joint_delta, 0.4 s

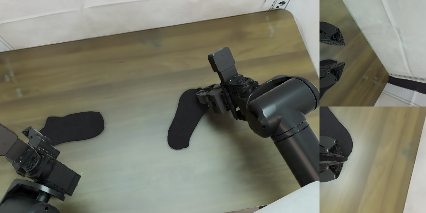R joints -21 -12 20 -92 -15 67 3, 548 -131 14, 54 21 -82, 36 -93 0, 10. L joints 7 23 -6 -117 62 22 72, 453 368 105, 58 51 -64, 72 -69 9, 33. Camera 156 65 880, 39 -7 -92, -17 -99 0

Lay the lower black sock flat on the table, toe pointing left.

R500499501500501503499490 L505488513491492516498501
